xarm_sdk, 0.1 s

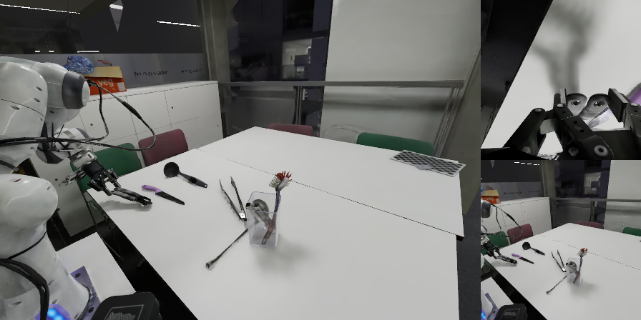R 294 468 72, 27 -45 -85, 86 52 0, 52. Camera 107 -586 586, 65 64 -42, 68 -73 -6
arm.set_servo_cartesian([294.4, 468.3, 72.1, 179.7, 31.6, 120.9])
arm.set_gripper_position(507)

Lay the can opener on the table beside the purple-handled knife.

arm.set_servo_cartesian([295.6, 486.2, 39.8, 180.1, 29.8, 120.2])
arm.set_gripper_position(118)
